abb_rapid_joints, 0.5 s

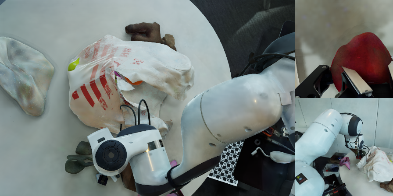R joints 29 54 10 -89 -10 152 36, 571 450 43, 9 14 -99, -10 99 13, 52. Camera 472 361 1045, 7 -16 -98, -91 -41 0
MoveAbsJ [28.7,54.4,9.6,-89.1,-10.1,151.8,36.5], vmax, fine, tool0;
g_MoveTo 52.0;

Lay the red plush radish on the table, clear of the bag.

MoveAbsJ [29.5,57.2,8.9,-85.3,-10.3,148.7,36.9], vmax, fine, tool0;
g_MoveTo 12.3;
